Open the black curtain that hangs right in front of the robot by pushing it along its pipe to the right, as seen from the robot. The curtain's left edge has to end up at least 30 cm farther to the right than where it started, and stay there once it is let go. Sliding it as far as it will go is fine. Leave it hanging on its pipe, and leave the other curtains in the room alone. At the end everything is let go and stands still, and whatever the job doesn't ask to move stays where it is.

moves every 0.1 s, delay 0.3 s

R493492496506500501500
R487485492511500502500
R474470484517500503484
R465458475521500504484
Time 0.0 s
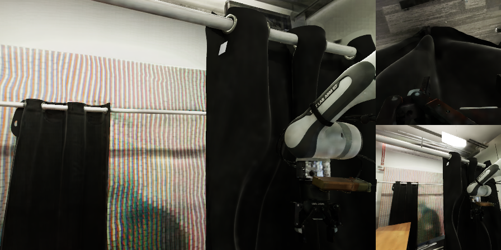C491 R589555418493600495403492476080e621448311

R456446467524500505471
R452440462525501506480
R450438460525501506471
R450438461524501506480
R449440463524501506468
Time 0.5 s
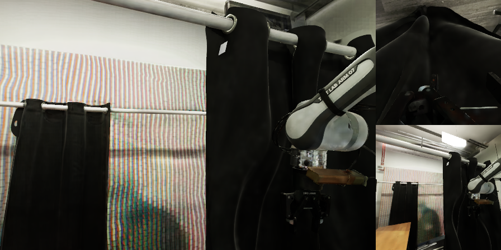C491 R578544414490599513404494473057e625450297

R449441466524501506473
R447442469523501506466
R447442471523501506475
R446442474522501506484
R444441477522501506493
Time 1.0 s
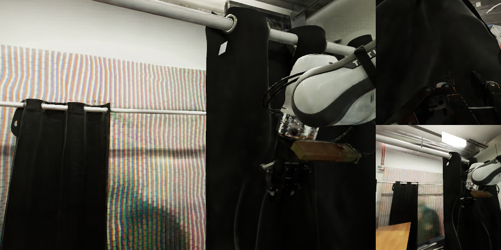C491 R558521401484590541404496471021e633461274

R442438481522501506500
R441437485522501505500
R441436491521502505500
R440435496520502504500
R438435505518502503500
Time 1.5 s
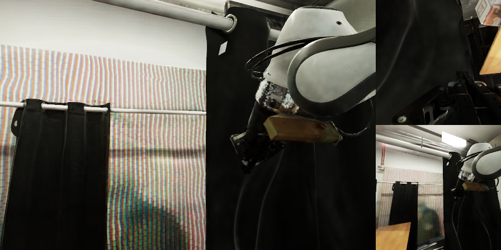C491 R537501390476573564405496469000e633469263

R436435511516501503500
R438442523514501503500
R442448532511500503500
R452460538509500503500
R460468541507500503500
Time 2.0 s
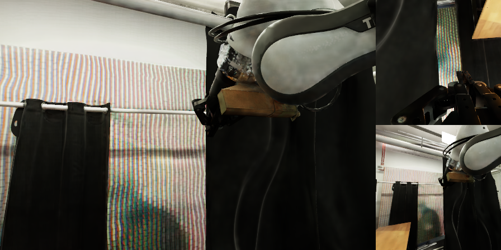C491 R516479387473554580405499469000e621470260

R470477535505500502500
R477483529504499502500
R484488518503499502500
R488491509
R491493504
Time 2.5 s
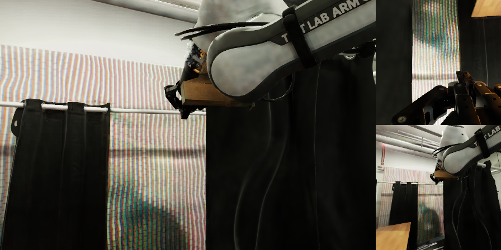C491 R503467398473545585405500470000e607465267

R492493501
R493493502
R493494502
R494495503
R496497503
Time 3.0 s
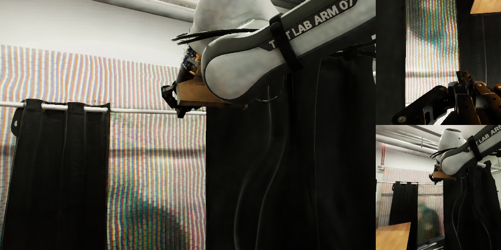C491 R500466401472543586405500469000e604463269

R498498502
hold
hold
hold
hold
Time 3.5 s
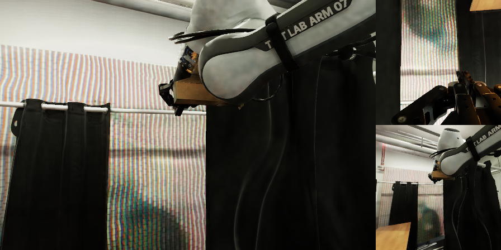C491 R499464401471542586405499469000e603463270

hold
R507500504
R514499508
R525498515
R534499520
R544502523
R551505522500498497500
R560507523499497497500
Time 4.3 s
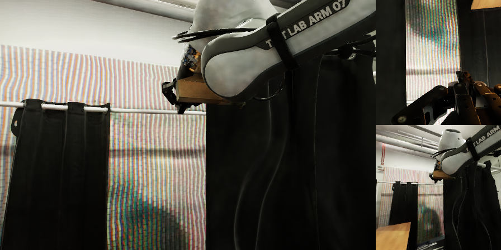C491 R502463404472542587405498470000e604462271

R568507525500497497500
R575507528500498498500
R578507529
R578506528
R577506526500498498500
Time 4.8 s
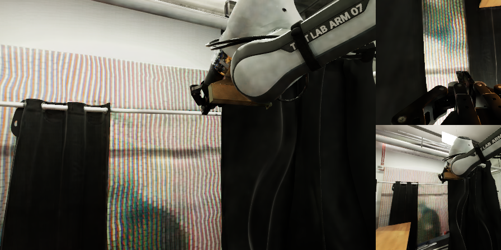C491 R520462414472542586404498470000e611460272

R576506525500497498500
R575506525500497498500
R574505525501497498500
R572505525501497499500
R565505523500497499500
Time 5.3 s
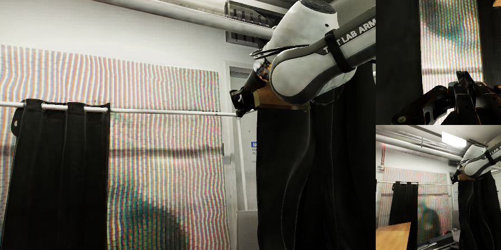C491 R550462429474543587404499471000e622459275

R559505521500497500500
R548505517500496500500
R540505515500496500500
R529506511500496500500
R521505508500497500500
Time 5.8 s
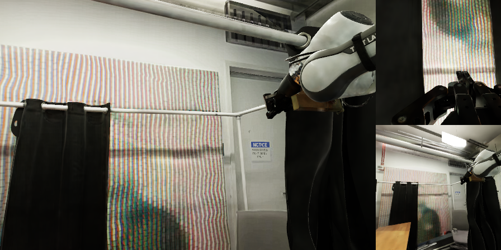C491 R572462438475542587404500472000e630458278

R512505505500497500500
R506504503500497500500
R502504502500497500500
R501504501500497500500
R501504501
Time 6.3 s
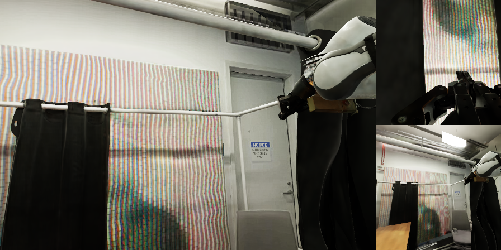C491 R582463442474542587404500471000e634458280

R501504501
R501504501
R501504501
R500503500
R500502500
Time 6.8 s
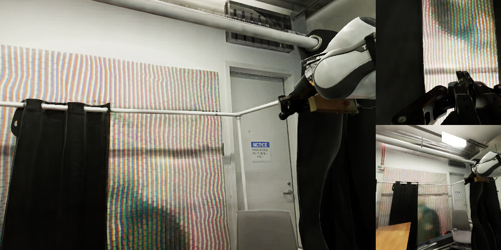C491 R583463442473542586405500470000e635458280

hold
hold
hold
hold
R497500489
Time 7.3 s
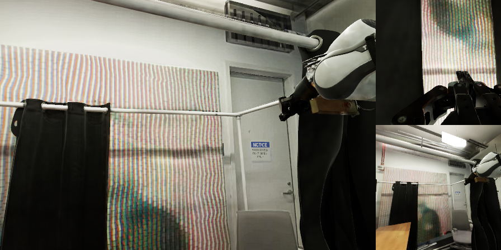C491 R583464443472542586405500469000e636458280

R494500479
R494500462500500500540
R496499446500500501540
R503501438499501501540
R509502435498502501540
R511504445498503501540
R511505455498503501540
R508506470498504501540
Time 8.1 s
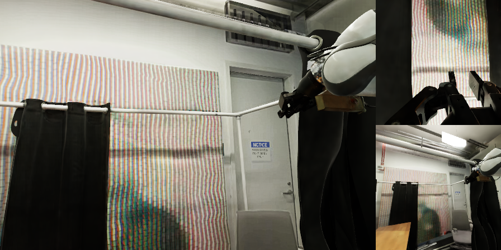C491 R581462432470541586406501466024e638463273

R505507482497504501536
R503506489497504501528
R502506493497504501519
R502505494497504501511
R502504494497503501500
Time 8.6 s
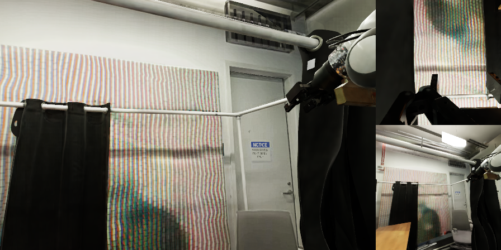C491 R584462420469540586406501466065e642473262

R502502495498503500500
R502501496
R501500498
hold
hold
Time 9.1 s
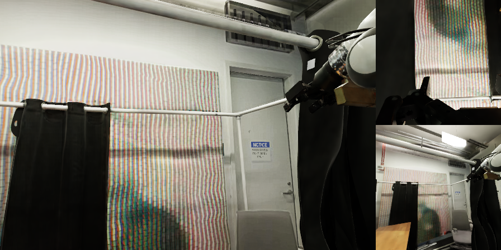C491 R584464419471542586405500468080e641474261

hold
hold
hold
hold
hold
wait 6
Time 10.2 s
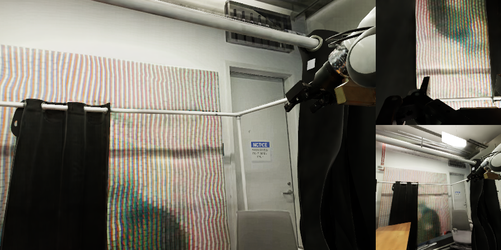C491 R584464419472542586405500469080e640474260

hold
hold
hold
hold
hold
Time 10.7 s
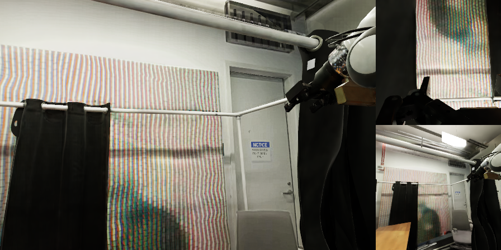C491 R584464419472542586405500469080e640474260

done
